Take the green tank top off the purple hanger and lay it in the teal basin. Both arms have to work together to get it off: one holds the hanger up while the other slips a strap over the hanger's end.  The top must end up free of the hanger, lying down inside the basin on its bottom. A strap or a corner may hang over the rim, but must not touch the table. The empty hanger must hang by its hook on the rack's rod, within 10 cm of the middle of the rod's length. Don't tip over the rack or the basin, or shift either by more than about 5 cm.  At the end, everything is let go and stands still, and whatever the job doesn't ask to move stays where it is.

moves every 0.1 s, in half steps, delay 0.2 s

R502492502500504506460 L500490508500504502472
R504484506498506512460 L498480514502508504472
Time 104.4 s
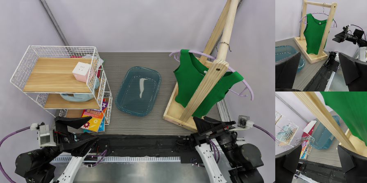C560 R569656306469500595574562524089 L460634290579465551545476414090

R508466512496512522465 L510458532504516510481
R512450516496518530492 L525442556504522518500
R516438520496522534495 L547438573506518522500
R516432522498522536500 L563440577510514520500
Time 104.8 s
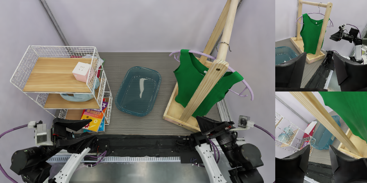C560 R569655307472500596571568521044 L460630290585467542536478410062

R514432522500520534500 L563444567516506516500
R514432520504518534500 L559442557520504512500
R514430520504518532500 L561440549522508508500
R516430520506518532500 L569444547520510508500
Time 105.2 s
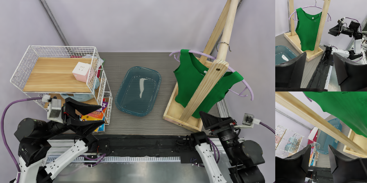C560 R571649310481501598562578511044 L470624301591479536532480407062

R512438516506514526500 L558458535518510506500
R514438518506514526500 L559466543516504504500
R514438518506516528500 L553470559514494502500
R516432520506518530500 L559466567514492502500
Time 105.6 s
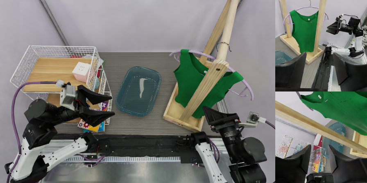C560 R573644312488501599552585506044 L481620306595485526524485404062

R514440518506516526500 L549466553514494500500
R514442518508514526500 L555478553514492502500
R516442518508514526500 L557484551514492502500
R518436518508516530500 L565482553514492500500
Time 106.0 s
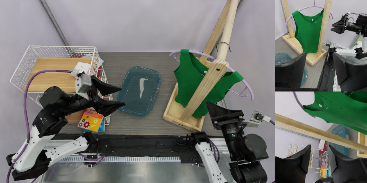C560 R574639314495501600543590501044 L490620316595490529528487405062

R516440516508514524500 L553478545514492498500
R516442520508516526500 L557486547512490500500
R516444522506516526500 L557486543514490500500
R518438522506518530500 L565484545516488498500
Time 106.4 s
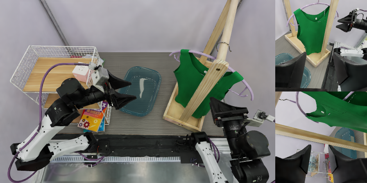C560 R576635317501501600532595499044 L499623323595495531531488405062

R516442518508514524500 L553480539516490496500
R516446522508514524500 L555486543514488498500
R516448526508514526500 L557486545514488498500
R518440528508514530500 L563482547516488498500
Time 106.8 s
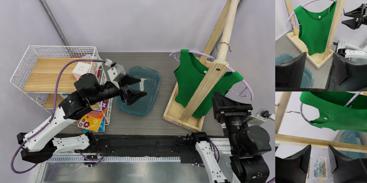C560 R578631319508502600521598496044 L510627329594500534534491407062

R514444526508512524500 L553476537516492496500
R514444530508512526500 L551482543516492496500
R512446530508510524500 L547482543514492494500
R512446528510510524500 L547478543516494492500
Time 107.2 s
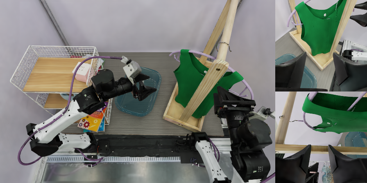C560 R580627323513504599510599494044 L519631336592504538538494408062

R512448526510510522500 L545478539514494492500
R510456520510508518500 L530474528514496492500
R508456514510508514500 L522468524514496492500
R508458514510506512500 L516464522514496490500
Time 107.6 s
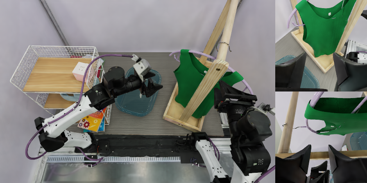C560 R581624327517506598500600493044 L526635341591506541541496409062

R506458514510504512500 L516464522512496490500
R502462514510502510500 L516470522512496492500
R502462514508502510500 L516474520510498492500
R502462512510502508500 L516474520510498492500
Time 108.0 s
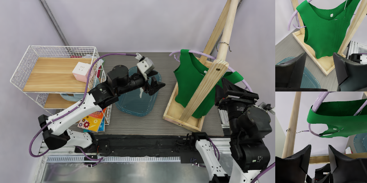C560 R582622329520507598495600494044 L528635343591506541542497409062

R502462510510502508500 L514472518510498492500
R502466510508502508500 L514470518510498492500
R502466508508502506500 L508468514512498490500
R502468506508502504500 L506466512512498490500
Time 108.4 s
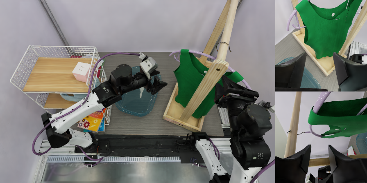C560 R582621330520507598492599494044 L530636345591507541542498409062

R502472504508502502500 L502468510510498490500
R502472502508500502500 L502470510510498492500
R500472502508500502500 L502472508510498492500
R500474502508500502500 L502472508510498492500
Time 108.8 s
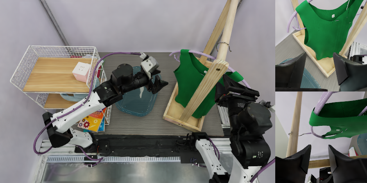C560 R583620331521507597490599495044 L531635345591506542542498409062

R500482504506500500500 L500474508508498492500
R500492502 L500480506506498494500
L500488504
L498494504
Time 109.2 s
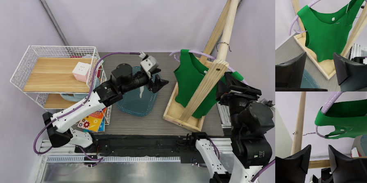C560 R583617331521504598490599498044 L531633346591501542542500409062

hold
hold
hold
L500504500
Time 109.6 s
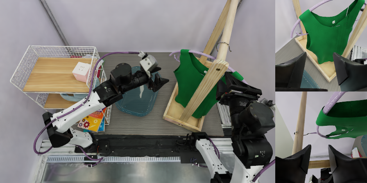C560 R583617331521504598490599498044 L531631347590500543543501410062

hold
hold
hold
hold
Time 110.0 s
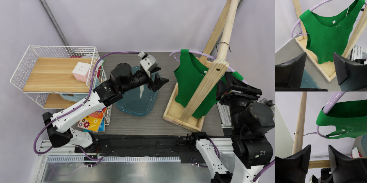C560 R583617331521504598490599498044 L531631347590500543543501410062

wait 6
R500502504
R502500508500502500500
R506498532500506500500
R513498552500512500500
R513498566498512500500
R511502568496510500500
R511504558498510500500
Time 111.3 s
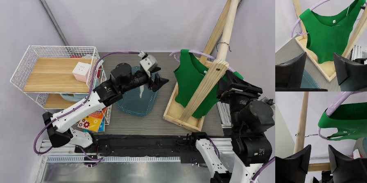C560 R584616335524503597490599499044 L531632347590500543543501410062

R513504544500512500500
R516504532502514500500
R512502528502510500500
R510506530500510500500
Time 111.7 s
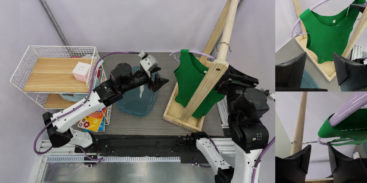C560 R585616342526504596490600498044 L531632347590500543543501410062

R510510532498508500500
R508512532496508500500
R508512528496506500500
R506512522
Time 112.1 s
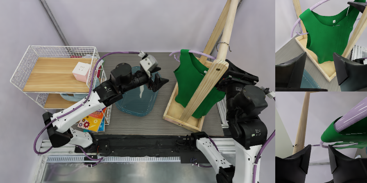C560 R585615344528503596490600500044 L531632347590500543543501410062

R506512514
R504510510
R504512508
R504512508
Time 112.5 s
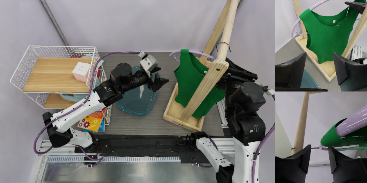C560 R586615346529504596490600499044 L531632347590500543543501410062

R504512508
R504510508
R502506504
R502502502
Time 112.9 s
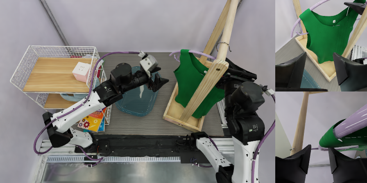C560 R586616347530504595490600498044 L531632347590500543543501410062

hold
hold
R500500500500500502460
R500502500500500502460
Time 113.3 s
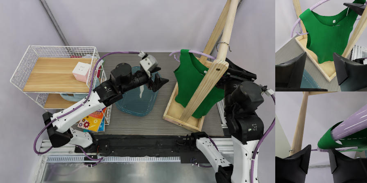C560 R586616347531504595490600498044 L531632347590500543543501410062

R500502500500500502471
R500506500498500500490
R500506500498500500490
R500506500498500500490
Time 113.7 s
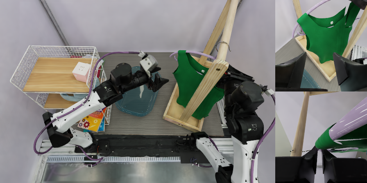C560 R586615347531504595490599500011 L531632347590500543543501410062

R500506500
R500506500
R498500502498496500490
R498496504498492500490
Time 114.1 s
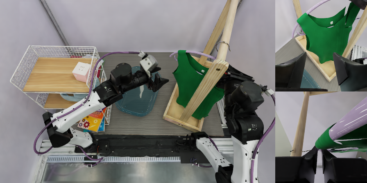C560 R586615347531504595489599500011 L531632347590500543543501410062

R496492506500480500490
R490488508500464500490
R482486510500450498490
R470490510500436498490
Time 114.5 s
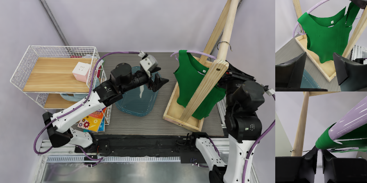C560 R589615348529504596489599500011 L531632347590500543543501410062

R456492511500426498490
R448492511500418498490
R446490507502418496490
R448486503506420494490
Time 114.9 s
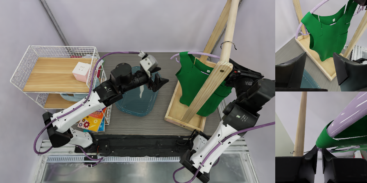C560 R592616350510505599486599496011 L531632347590500543543501410062

R452484497508424492490
R454482491510426488490
R456482489510430486490
R458480485512434484490
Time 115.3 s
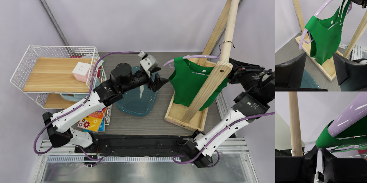C560 R590616354477505597483598491011 L531632347590500543543501410062

R458480481512446484490
R460482479510458488490
R462486479508472492490
R464486476508480492490
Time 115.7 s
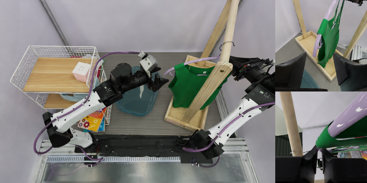C560 R590616355456505589488599489011 L531632347590500543543500410062

R466484478508484492490
R468486480508486494490
R470484480508486492490
R474486482506488492490
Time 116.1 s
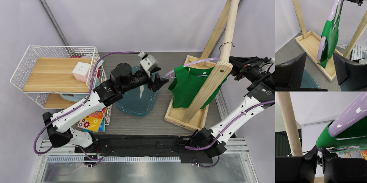C560 R589616355452504588488599489011 L531632347590500543543500410062

R478486484506492494490
R482490488506492494490
R488496492502494498490
R488496494
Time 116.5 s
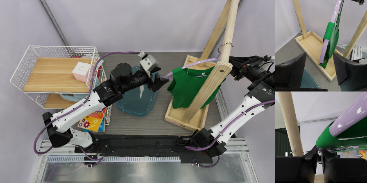C560 R588615353450504587491599490011 L531632347590500543543500410062

R488496494
R492498496
R496498498
hold
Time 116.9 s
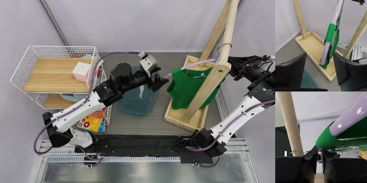C560 R586614353448504585492599491011 L531632347590500543543500410062

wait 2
L516494494500510500495
L530488488500518502495
L548488487500524502490
L554498485498526502490
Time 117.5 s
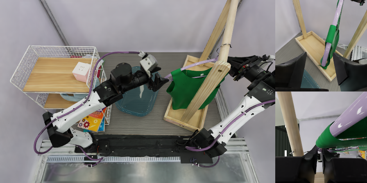C560 R586614353448504585492599491011 L532630347591500542542501409058

L550508483498526504490
L544510483496524504493
L532504484498520504500
L524500484498516502500
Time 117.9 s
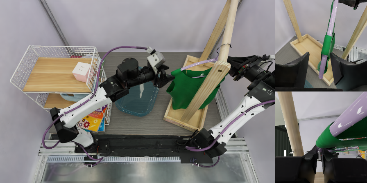C560 R586614352447504585492599491011 L540630347594500533533500406047

L520502486500514502500
L520504488498512502500
L522508488498512502500
L524508490498512502500
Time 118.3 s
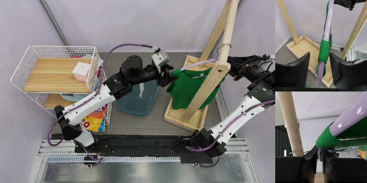C560 R586614352447504585492599491011 L543629346596500529529501404045

L520508488498510502500
L516504488500510502500
L510502486500508502500
L506502484500508502500
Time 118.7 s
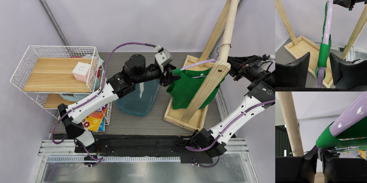C560 R586614352447504585492599491011 L546630347596501527527500404045

L504504484498508502500
L504506484498508502500
L504506486498506502500
L504506488
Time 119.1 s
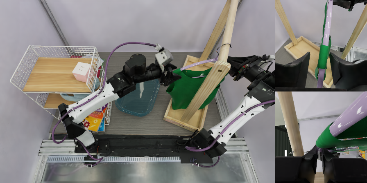C560 R586614352447503585492599491011 L546629347597500526526500403045

L502504492
L502504496
hold
hold
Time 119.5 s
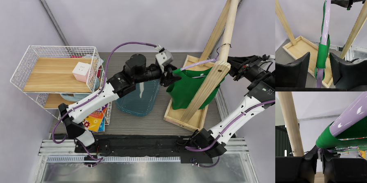C560 R586614352447503585492599491011 L546630346597501524524500403045

hold
L500500498500500500495
L500500498500500500495
L500500498500500500490
L500502498500500500490
L500500498500500500490
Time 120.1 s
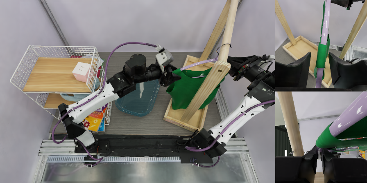C560 R586614352447503585492599491011 L546630346597501524524500403039

L500500498500500500490
L500502500500500500490
L500500500500500500490
L500500500500500500490
